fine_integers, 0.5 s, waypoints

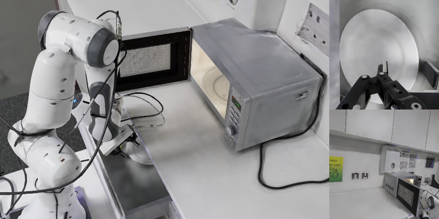R 317 216 -157, 50 -13 -86, -87 -8 -49, 58. Camera 1 -807 1080, 30 66 -69, 91 -41 0
31743,21567,-15717,-20267,19311,-6739,5771

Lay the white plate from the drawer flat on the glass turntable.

31758,21556,-16967,-20323,19309,-6754,3796
